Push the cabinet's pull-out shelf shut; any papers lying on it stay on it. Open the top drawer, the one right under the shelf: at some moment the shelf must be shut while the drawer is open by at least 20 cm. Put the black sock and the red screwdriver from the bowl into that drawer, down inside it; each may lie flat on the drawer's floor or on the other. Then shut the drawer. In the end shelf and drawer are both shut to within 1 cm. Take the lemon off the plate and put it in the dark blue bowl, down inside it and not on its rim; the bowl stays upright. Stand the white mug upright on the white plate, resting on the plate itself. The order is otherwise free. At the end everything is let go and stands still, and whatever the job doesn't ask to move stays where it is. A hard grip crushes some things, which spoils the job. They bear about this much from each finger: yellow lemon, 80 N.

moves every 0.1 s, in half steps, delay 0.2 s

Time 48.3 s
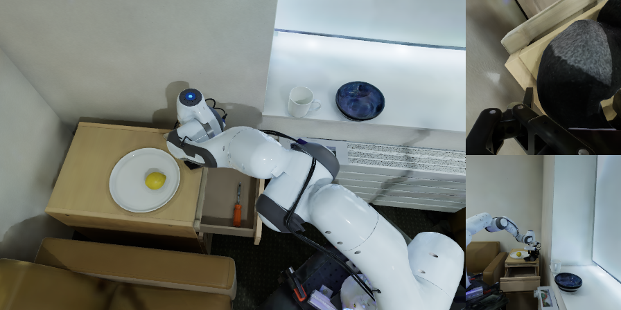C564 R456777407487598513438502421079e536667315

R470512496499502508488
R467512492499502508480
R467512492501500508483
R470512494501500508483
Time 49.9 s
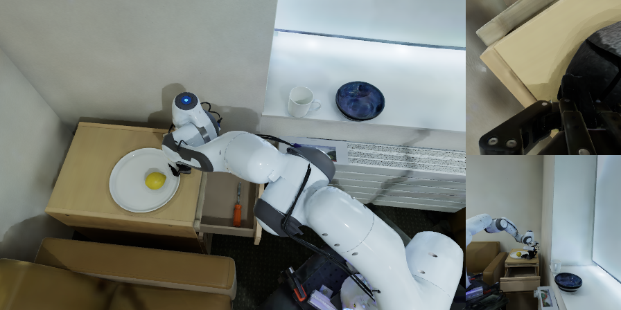C564 R450778405484598513437500422009e535670314

R506506502
R506504502
R508502503
R508502503
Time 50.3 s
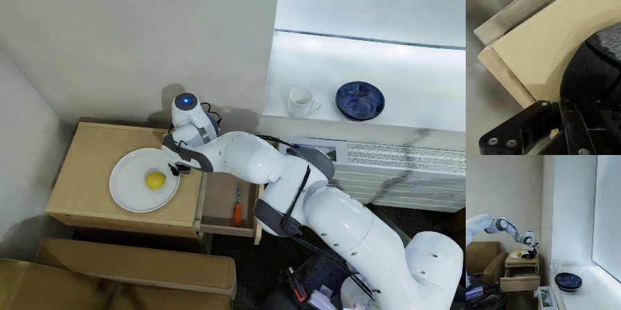C564 R450779405484598513437500422009e535671315

R508502503
R506500502
R504500500
hold
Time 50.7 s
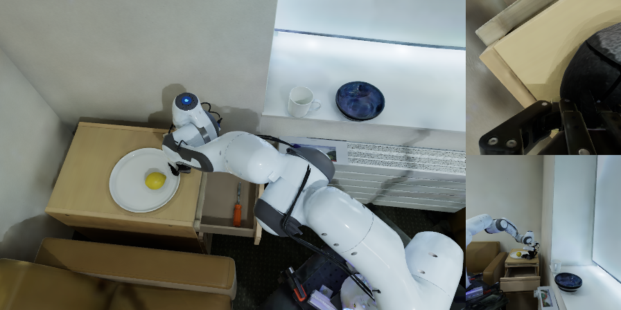C564 R450779405484598513438500422009e535671315

hold
hold
hold
hold
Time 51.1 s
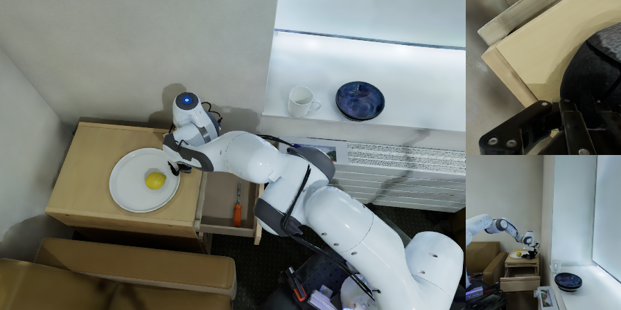C564 R451779405484598513438500421008e535670315

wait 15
R512480495
R522462493
R539424487
R551388483
R558356474
R564336466
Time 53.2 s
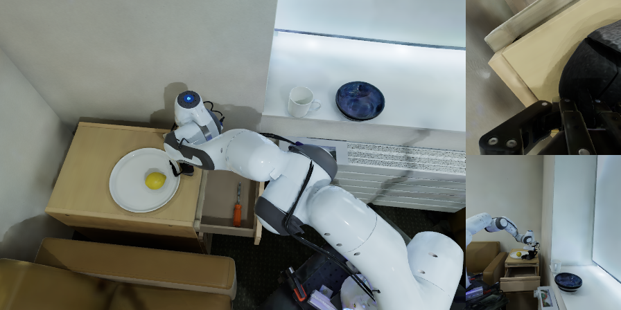C564 R455773404485598511438500422008e536661313

R552372470
R559404458502496502491
R569434449502492500491
R577446447504488500491
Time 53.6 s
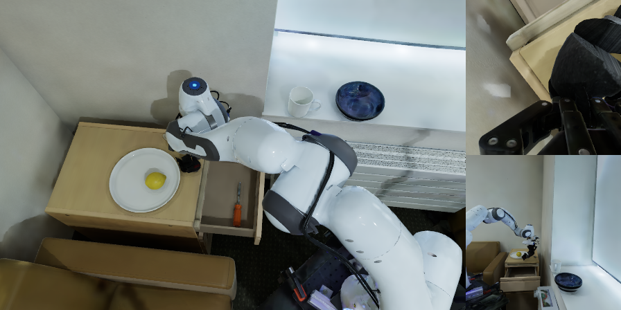C564 R462756399485598510439499421008e540644309

R580454443504486500491
R582458440504486500491
R582464440504484500491
R561466458506488500491
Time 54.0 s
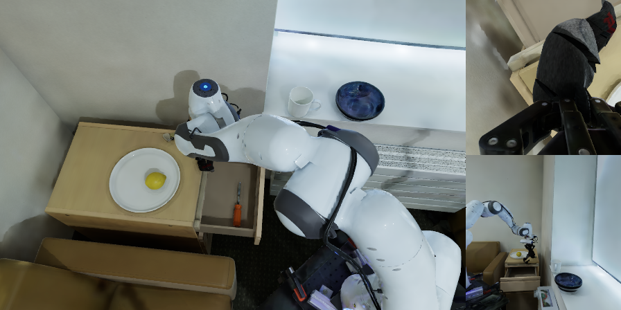C564 R472754391486599507444499417008e544634305

R559468460506488502491
R561468460506486502491
R569470455506484500491
R552468470506490502491
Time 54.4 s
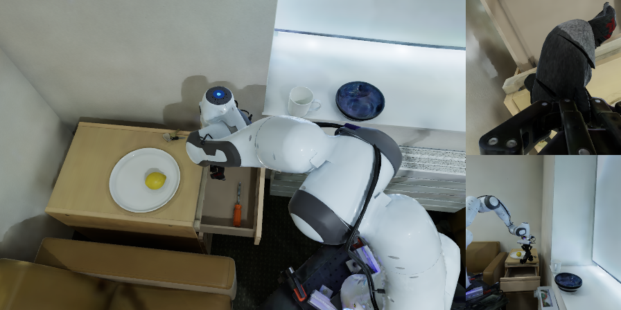C564 R483754381488599504452498413008e550625300

R552474469506490502491
R554480466508488501491
R561488460508484501491
R544486475508488501491
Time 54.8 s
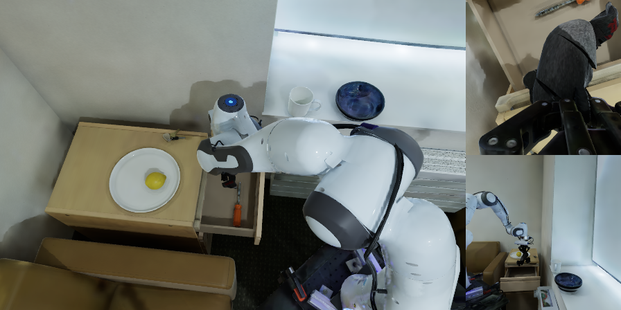C564 R491755374490599502456498410008e554620298

R531504484508492503491
R517524491508494503491
R514548493508494505491
R502566504506496506491
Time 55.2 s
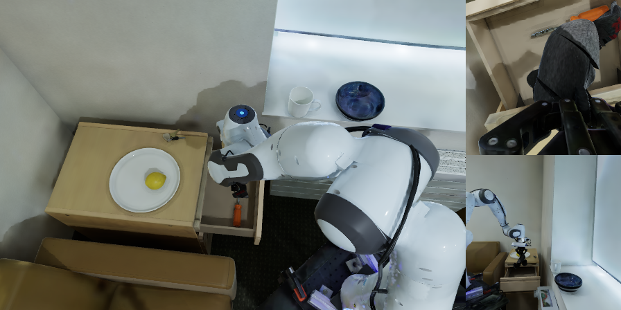C564 R499760365491600501463498407008e556618296

R493578518506500506491
R484586531506502506491
R480562537509504507491
R473564542509504507491
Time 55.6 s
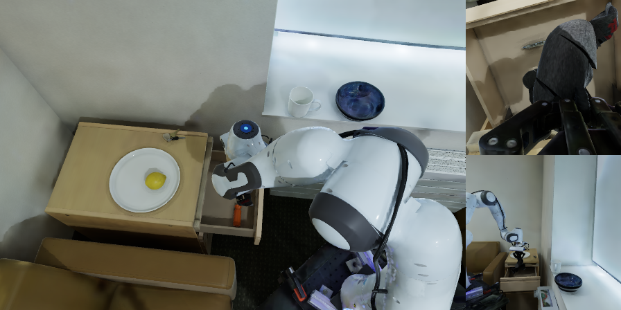C564 R501772360492600501465498406008e553622299

R467566546509504507491
R463578547509504507491
R465562548509504507491
R465570548509504507491
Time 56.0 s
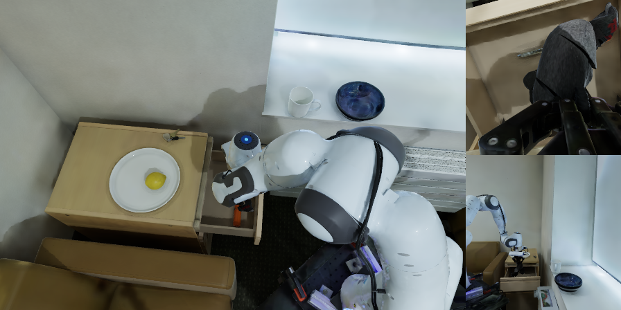C564 R501781359492600501466498406008e549627303

R465574548509504507491
R465584546507506508491
R468592558507506508491
R471596572509506507491
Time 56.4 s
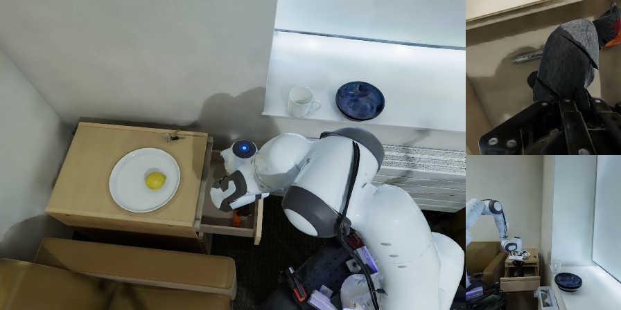C564 R500792359492600501466498406008e545636307

R474586596509504507491
R477572610509504507491
R477548602509504507491
R476536596509504507491
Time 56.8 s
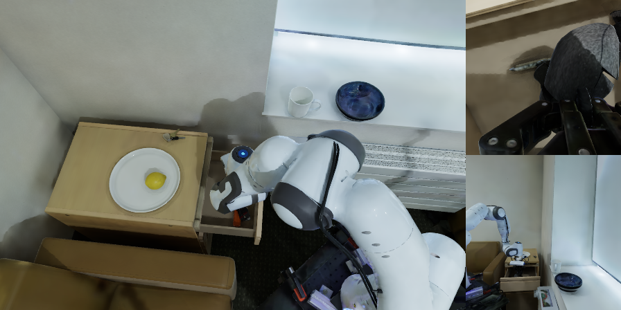C564 R500806364492600501466498406008e542647313

R478532588507504508491
R481530579504504506491
R485530577504504506491
R488526567504502504491
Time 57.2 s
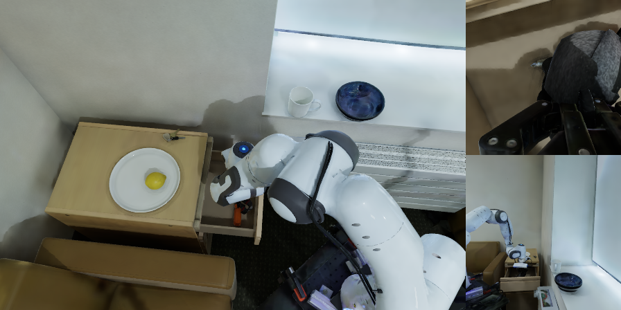C564 R499809371491600502465499406008e542652316

R490526565504502504491
R492524561504502504491
R492522561506502504491
R492520559506502502491
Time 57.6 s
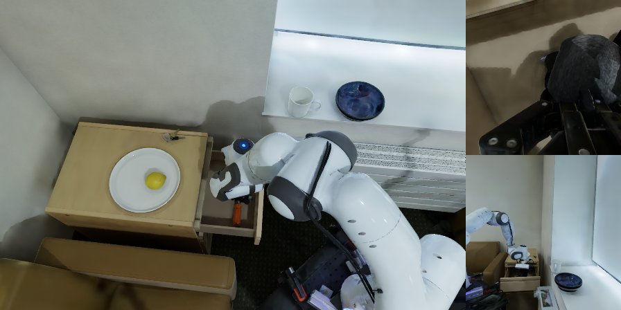C564 R499812374490599502465498406008e542656318

R492522557
R494520557
R495518552504502502540
R495514548504502502540
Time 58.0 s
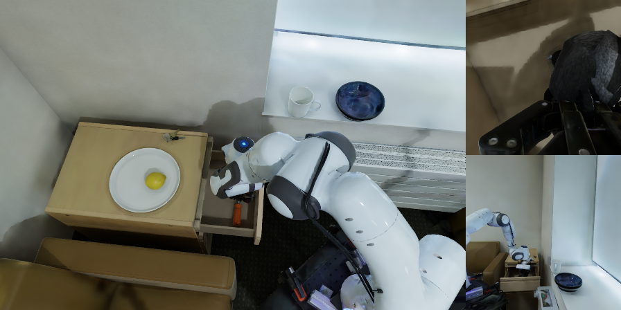C564 R498813377490599502464498407009e542658320

R497512544504502502540
R497512540504502502540
R494510536504500502540
R494510534504500502540
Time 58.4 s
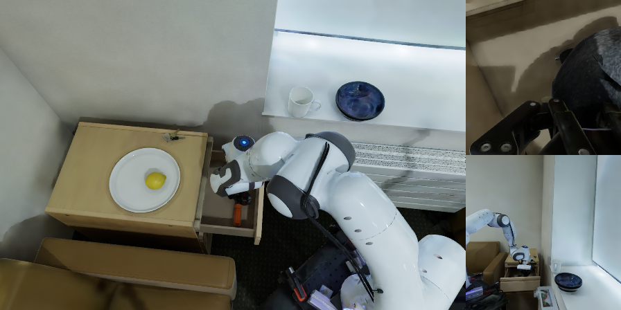C564 R499814379489599502464498407034e543659320

R494508530504500502540
R493504522502500502534
R493500514502500500526
R495498508502500500517
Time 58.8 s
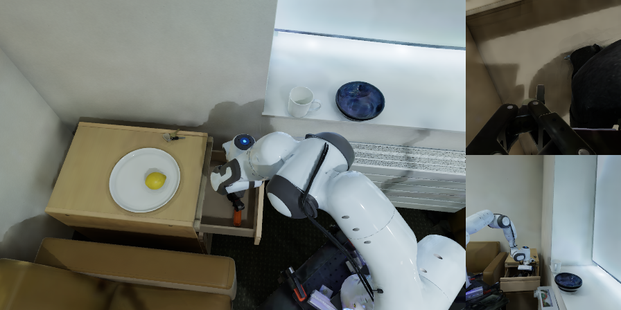C564 R498815382489599504464499407071e543661321

R496496502502500500509
R500494500
R500494498
R500494498
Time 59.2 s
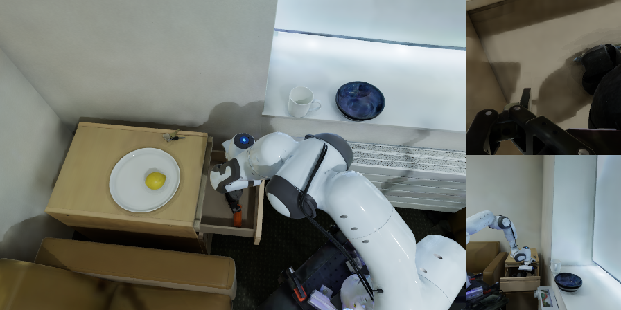C564 R498816383489599504464500407084e543663321

R500494498
R502494500
R502494500
R502494500
R502496500
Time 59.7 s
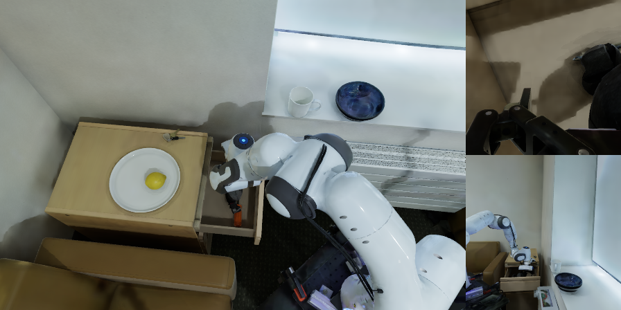C564 R498816383489599504465500406084e542663321

R502496498
R502496498
R502496498
R502496498
R502496498
R504498496
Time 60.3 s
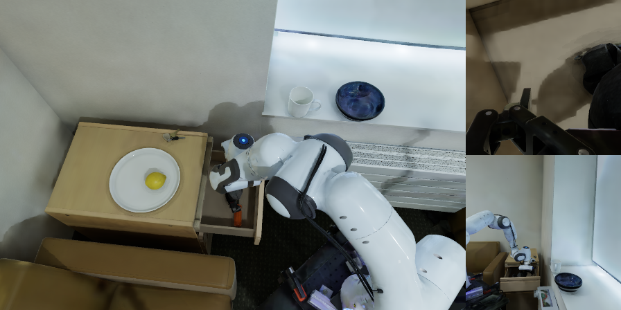C564 R497815383489599505465500406084e542662321

R504498496
R502498496
hold
hold
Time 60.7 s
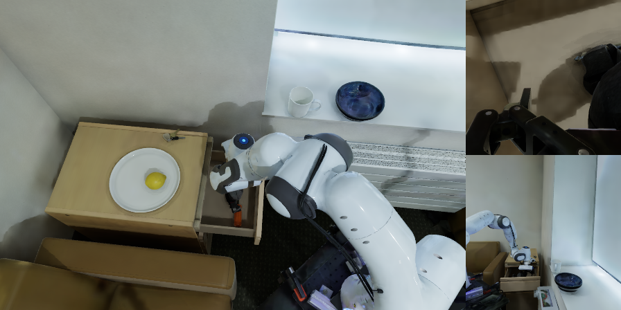C564 R498815383489599505465500407084e542662321

hold
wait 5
R498480500
R498460500
R502428496
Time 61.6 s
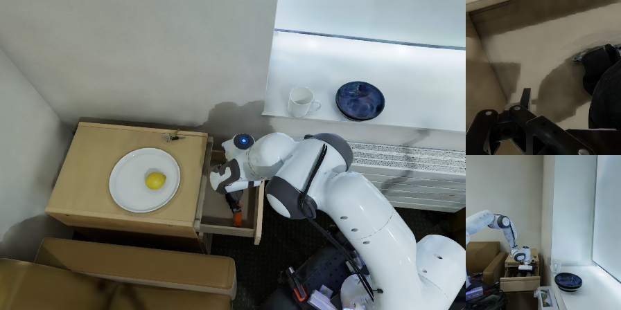C564 R498814383489599505464500407084e542660320

R507400491
R527384480
R544376467
R559386458494500498500
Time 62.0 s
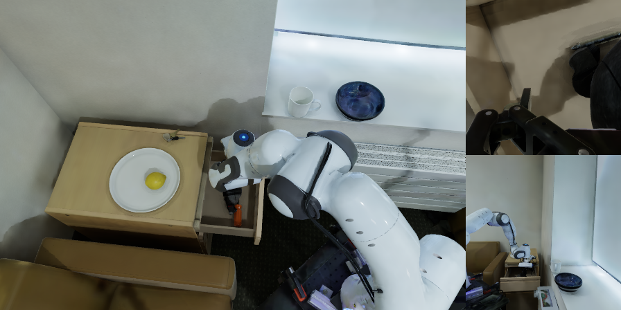C564 R497804384488599507464502407084e544653318

R565398454494498498500
R552430461494498498500
R534460470494496498500
R519482481496494498500
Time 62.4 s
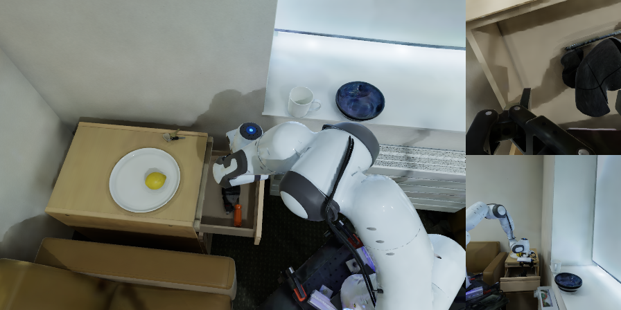C564 R504789379488599507461501408084e548639314

R509494489496494498500
R506498496496492498500
R502498498498492498500
R500496502498494500500
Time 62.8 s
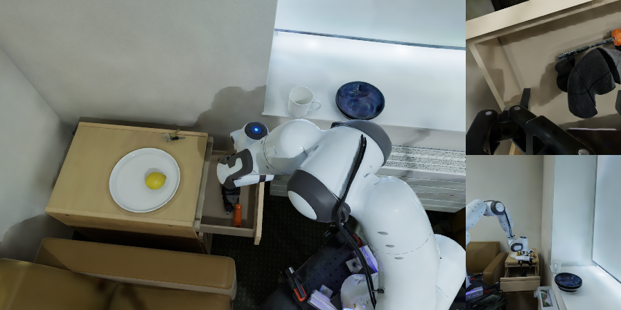C564 R506787377489599505461501408084e550635312

R498496502
R498498502
hold
hold
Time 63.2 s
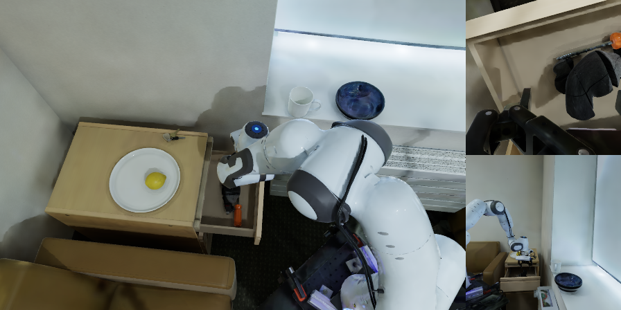C564 R506787377489599504464500407084e550635312

hold
hold
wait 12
R494512496500494502460
R487522493500488504460
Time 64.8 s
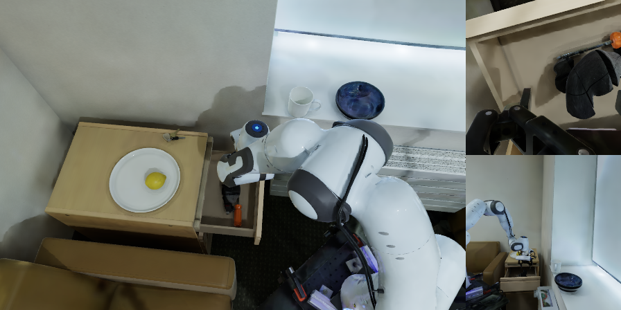C564 R506787377488599504464500407084e550635313

R483532491502482506460
R482538493505478508460
R482542495507476508460
R482544495507476508460
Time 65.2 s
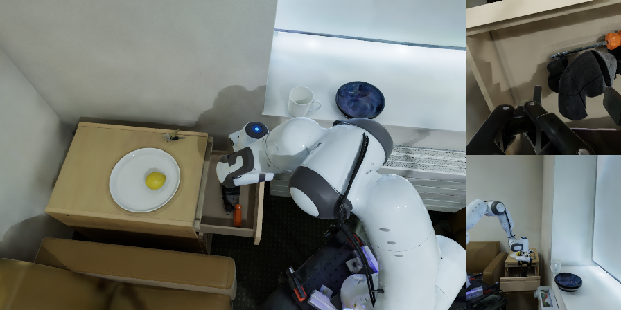C564 R504790375486599502472498404055e551637315

R478544497507478508461
R472542500507480510470
R462540504507484510478
R454538509507488510487
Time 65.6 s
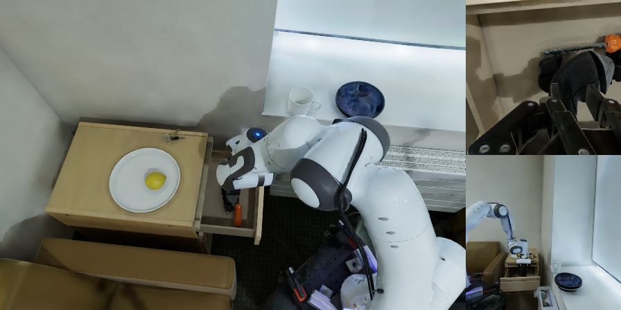C564 R501796373481598500485497401017e553641320

R447536514507492510500
R441534518507496510500
R443532520507498510500
R447532520507500508500
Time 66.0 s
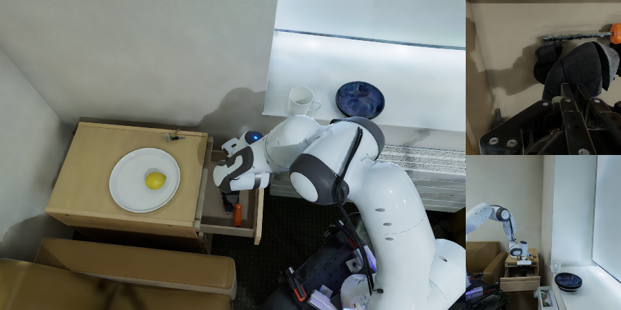C564 R493800373476597500489497401007e552647323

R455532519507500508500
R461532519506500506500
R465532518506502506500
R467532518504502504500
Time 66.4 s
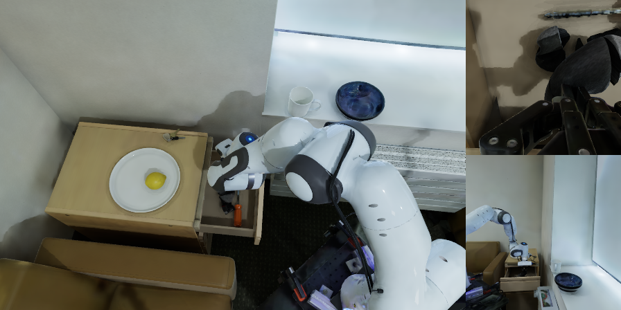C564 R487802375473596501490498401007e551651324

R467532516504502504500
R467532516504500504500
R471524512
R475516510
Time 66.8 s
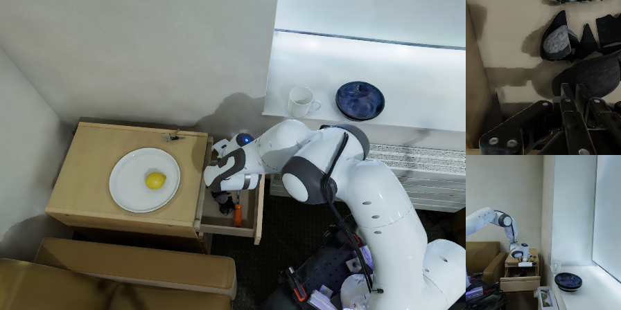C564 R482806377470595501489498401007e550656326

R486490505
R498466500504500496500
R516442495501500492500
R531422490501500488500
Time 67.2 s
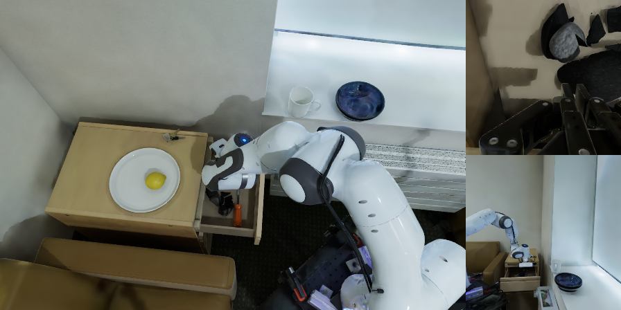C564 R480805379469595502489499401007e549656325

R561420482499500484540
R586424472499502480540
R586442468499504482540
R594452466499506482531
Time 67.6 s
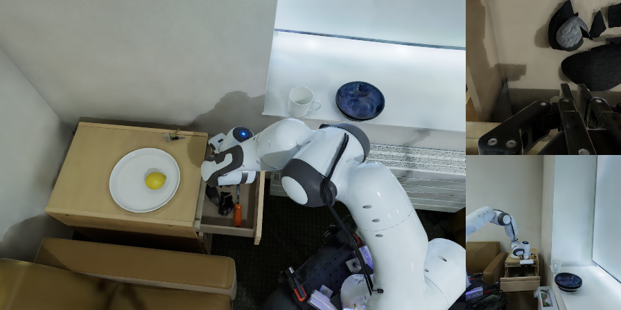C564 R483797380472596502491500400018e550651323

R592458464499506482523
R590462466499504482515
R578464469499504484507
R566466470499504484500
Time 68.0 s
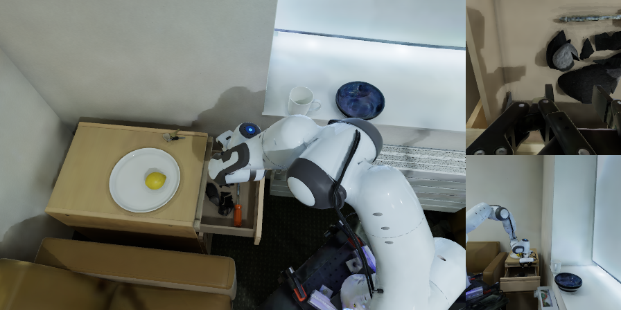C564 R496792378479598502491500400050e552642319

R556468472499504486500
R548472475499504488500
R543474477499502490500
R541478479499502490500
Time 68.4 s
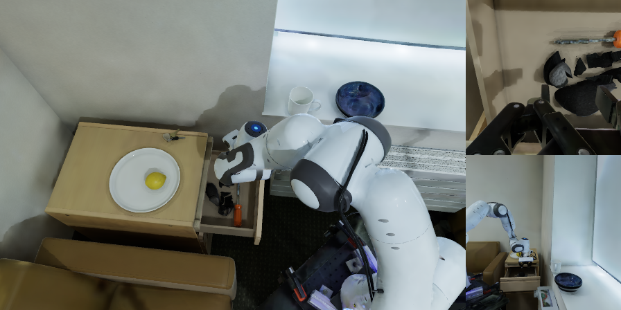C564 R501790377483598501490499400050e552638317

R539478481501502490500
R539478481501502490500
R537478482501502490500
R531480482501502490500
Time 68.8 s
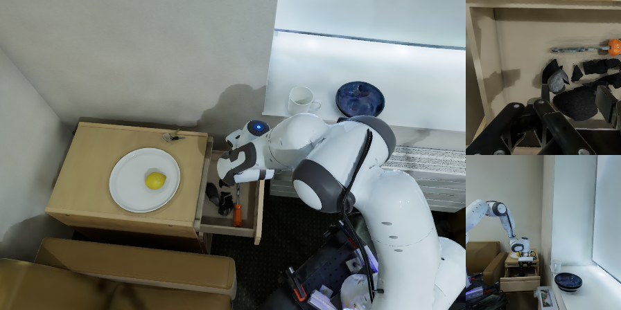C564 R504789376484599500490499400050e553636316

R525482482501502492500
R519484483501502492500
R517486485502502494500
R517486487502504494500
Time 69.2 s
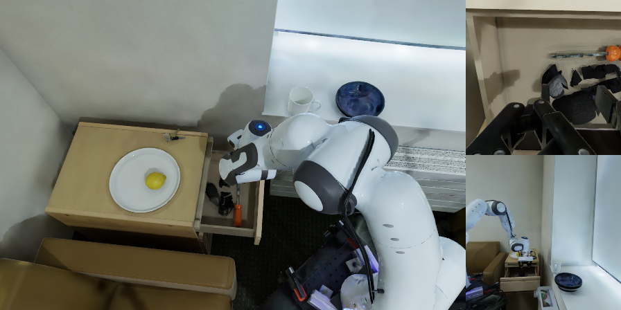C564 R506788376485599500491499400050e553635315

R517486487502504494500
R513486489502504496500
R509490491
R504494496
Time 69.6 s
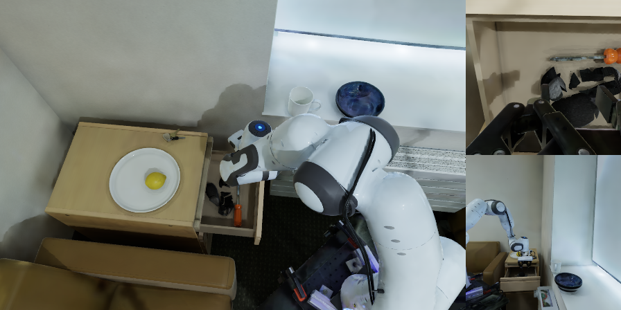C564 R508787374488599501490499401050e553634314

hold
R500502504
R498504504
R498504504
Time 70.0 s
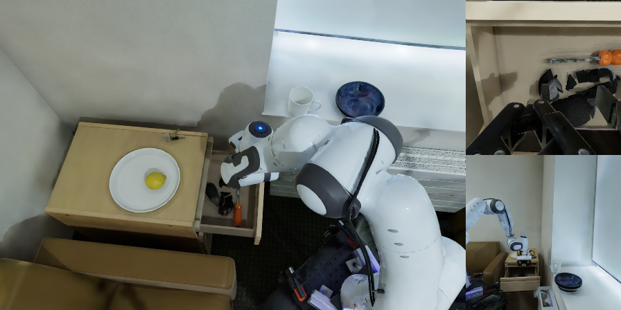C564 R508786373488599501489499401050e553632313

R498504504
R498504504
R498504502
R498504502
R498506500
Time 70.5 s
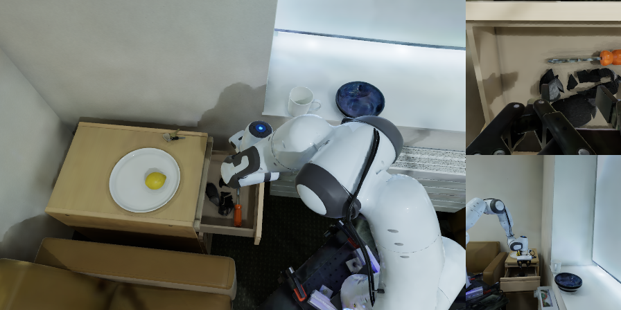C564 R509786374488599501489500401050e553632313

R498506500
R498506500
R498504500
R498504500
R496502502
R496500502
R496500502
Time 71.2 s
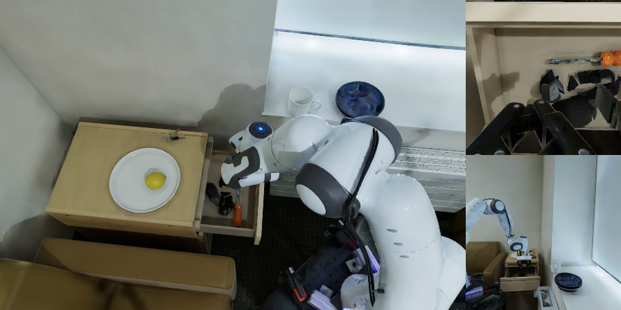C564 R509786373488599501489500401050e554633314

R496500502
R520500499498500498500
R542500493
R571500487498500496500
R595500482500498494500
R597494478500498494500
R600486471498496494500
R600480469
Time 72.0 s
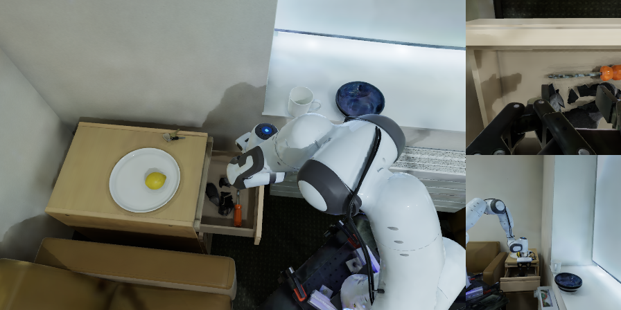C564 R520789372491600501488500401050e556632315

R604476469498496496500
R580476473
R574492473500498498500
R572508471500498498500
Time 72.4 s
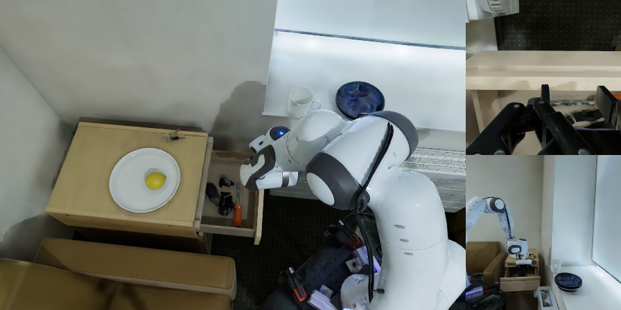C564 R532789370494600500488500401050e560630316

R548536475
R525560480
R503568490
R490570497
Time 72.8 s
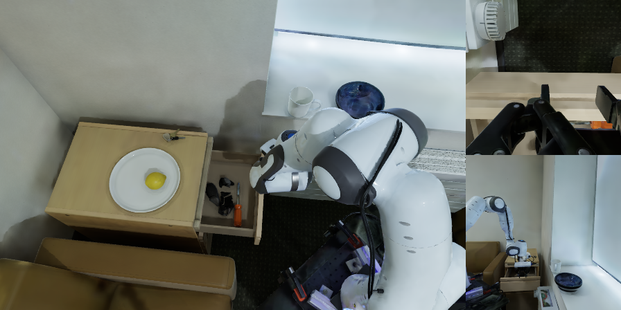C564 R540793367495600501489500401050e562631318

R476554506
R471538512
R467520514
R469508514
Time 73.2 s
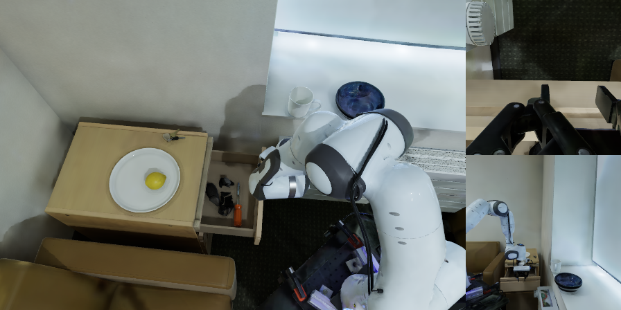C564 R537802366495600500489500401050e560637322

R469502510
R472502506
R474502504498502502500
R478502503
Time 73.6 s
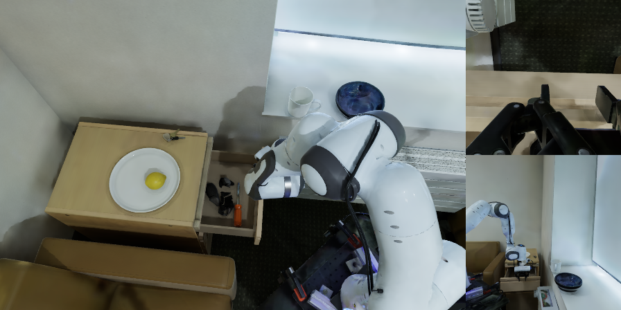C564 R533802367494600501491501400050e558639322

R474502504
R468502504
R452500505496504504500
R438500506498502504500
